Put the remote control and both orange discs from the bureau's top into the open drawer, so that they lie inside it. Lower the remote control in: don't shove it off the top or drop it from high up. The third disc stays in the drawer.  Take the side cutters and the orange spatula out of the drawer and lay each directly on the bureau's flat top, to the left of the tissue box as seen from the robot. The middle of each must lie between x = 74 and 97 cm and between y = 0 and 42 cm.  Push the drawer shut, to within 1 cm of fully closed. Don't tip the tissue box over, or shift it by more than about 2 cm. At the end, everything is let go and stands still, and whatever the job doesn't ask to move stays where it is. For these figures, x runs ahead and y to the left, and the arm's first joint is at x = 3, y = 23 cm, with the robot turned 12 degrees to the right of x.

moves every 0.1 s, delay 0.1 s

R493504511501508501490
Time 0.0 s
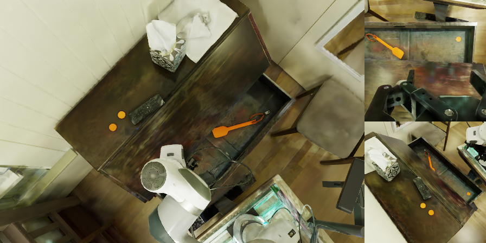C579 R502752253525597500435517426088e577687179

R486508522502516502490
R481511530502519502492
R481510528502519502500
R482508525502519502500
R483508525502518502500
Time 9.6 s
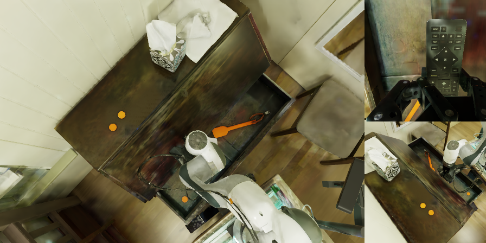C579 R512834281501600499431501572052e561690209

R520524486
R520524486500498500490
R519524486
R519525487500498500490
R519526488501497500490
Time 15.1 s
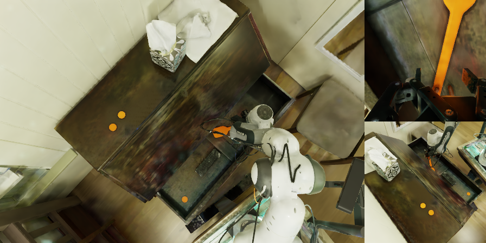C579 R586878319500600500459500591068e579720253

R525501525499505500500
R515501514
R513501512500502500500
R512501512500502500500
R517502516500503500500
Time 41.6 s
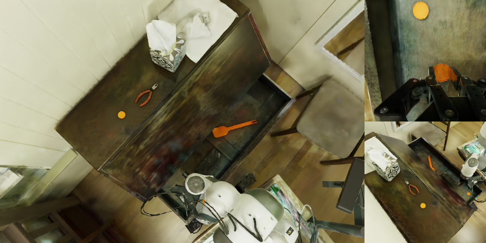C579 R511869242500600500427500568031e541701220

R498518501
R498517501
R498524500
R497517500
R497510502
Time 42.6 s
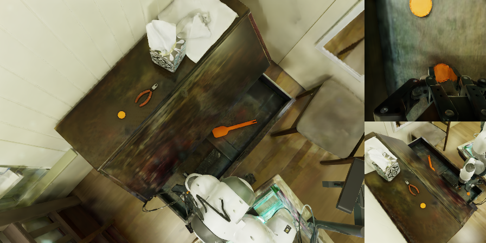C579 R511884243500600500427500568031e527716228

R498508500
R498508500
R498505500
R498503500
R498501500
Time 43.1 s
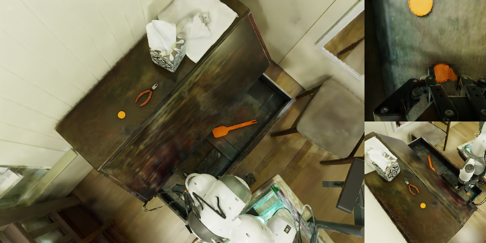C579 R511887243500600500427500568031e525718229

R498501500
R498501500
R498501500
R499501500
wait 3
R500500500500500500515
R500500500500500500515
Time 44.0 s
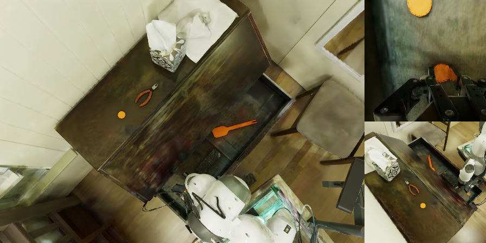C579 R510887243500600500426500568031e526717228

R500483500500500500515
R501467501500501500510
R510465510500503501500
R519477518499505501500
R523496526499505501500
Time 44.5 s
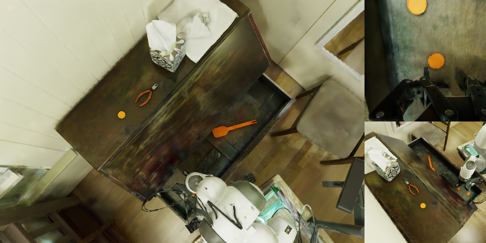C579 R512876246500600501429499570046e534709226

R521500527500505501500
R519500525501505502500
R520501524501505502500
R522501527500506502500
R521500528500506501500
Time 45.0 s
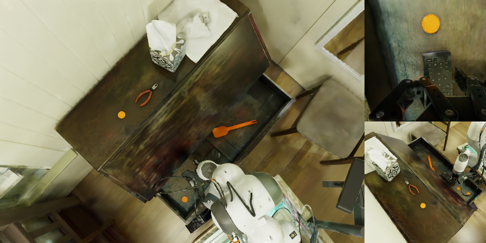C579 R524876259497600502436497577046e545709234

R520500526500505501500
R520501525501505501500
R520501525500505502500
R521501527500505502500
R521500527500506501500
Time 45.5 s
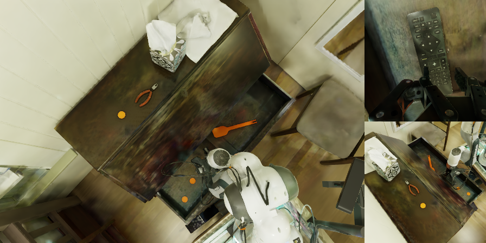C579 R535876273496600503445495583046e556710241

R520501526500506501500
R517501525500505501500
R521501527501505502500
R522500527501505502500
R519501525500505502500
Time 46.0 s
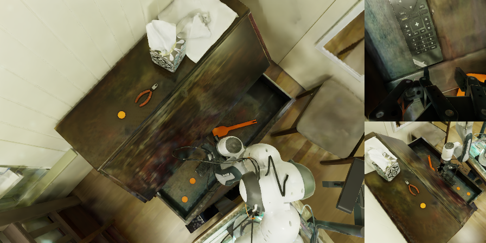C579 R546876288494600505454493588046e568712246

R520500527500506501500
R520501528500506501500
R519501526500505501500
R520501526500505502500
R512500516500503501500
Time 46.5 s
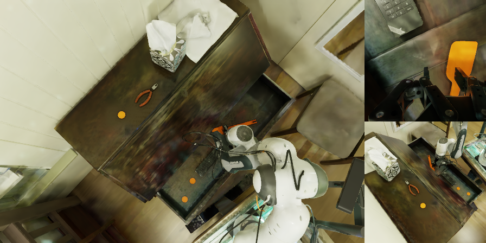C579 R557877301493600506464492593046e579715249

R510500513500503501500e507503502
R508500513500503501500
R512500518501503501500
R509501510
R505500506500502501500
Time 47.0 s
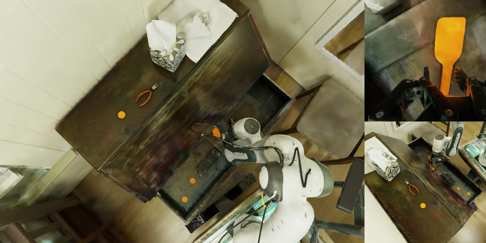C579 R564877309492599507469490595046e584717250

R503499507
R506499509
R506500507500501501500
R503500505
R504500506500502501500
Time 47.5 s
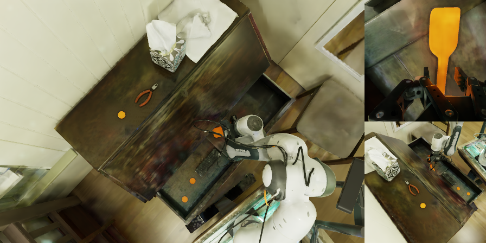C579 R566877313491599508471490595046e587718251

R504500506
R503500506
R502499502
R500500501
hold
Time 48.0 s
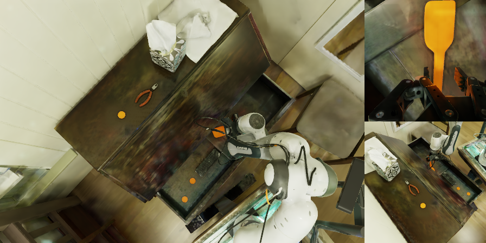C579 R568877315491599508473490596046e588719251

hold
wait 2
R498506500500500500494
R497512501500499500494
R498511502500499500495
R499510503
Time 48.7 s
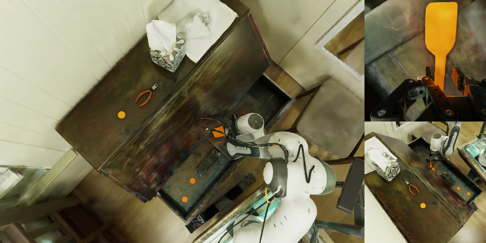C579 R567880315490599507472490596040e588721252

R500508502
R499510500
R499508501501499499500
R500505501
R500506501
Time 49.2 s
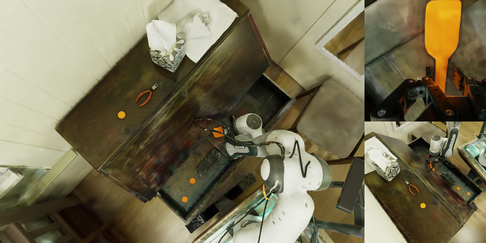C579 R566884315490599508471490595040e587725255

R500508501
R501508502
R500504501
hold
hold
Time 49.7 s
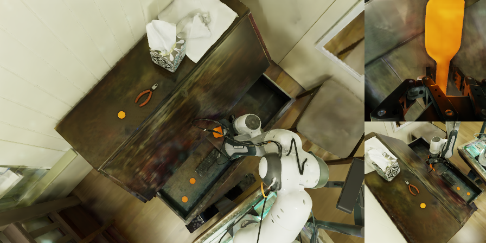C579 R566887316491599508471490595040e586727257

hold
hold
hold
hold
hold
R501500500500500500460
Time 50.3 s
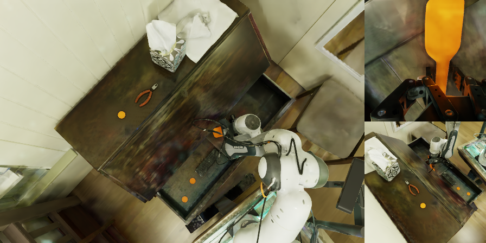C579 R566887316491599508471490595040e586727257

R500501500500500500460
R500501500500500500462
R500501500500500500472
R500501499500500500479
R500501499500500500479
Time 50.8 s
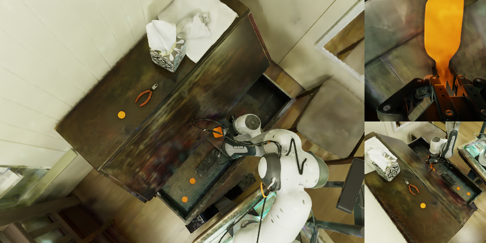C579 R566887316491599508471490595021e586725256

R501487498500500500479
R503473497
R505451496
R506441494
R500440491
R493442490499499500490
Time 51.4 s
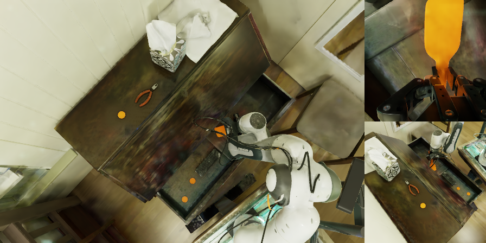C579 R568868314492599508471489595021e588713245

R476451490499497500490
R465458490499497500490
R462471491499497500490
R468478493
R472481495499498499490
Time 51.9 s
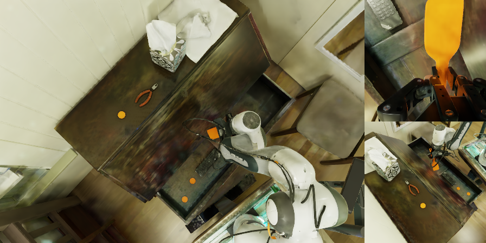C579 R554847310492599507467491594021e582698229

R471481494
R470479494499498499490
R470479494
R470480494499498500490
R470480494499497500490
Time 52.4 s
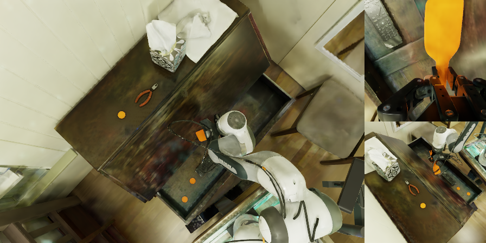C579 R539837307493600506463492593021e575694223

R471480494
R471479495499498499490
R470479494
R469479494499498499490
R470480494500497499490
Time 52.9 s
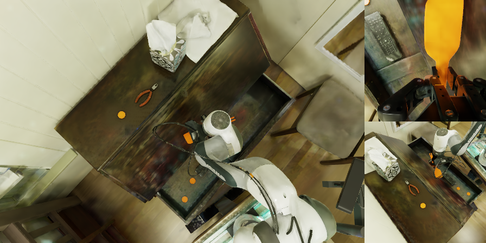C579 R524828304494600504459494591021e570692217

R471480494
R471480495499498500490
R470480494
R470480495499498499490
R470480494499497499490
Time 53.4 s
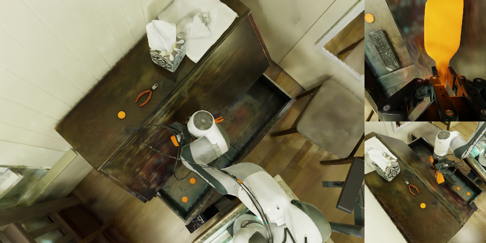C579 R509818301495600504455495589021e566691213

R470479494
R471479495499498499490
R470480494
R469481494499498499490
R469481495499497500490
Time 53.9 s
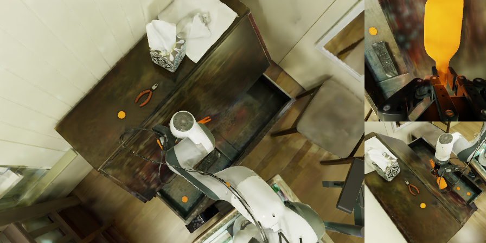C579 R493808298497600503452496587021e564691212

R470481495
R470480494499498499490
R470480494499497499490
R469480495
R470481496499498499490e490505508
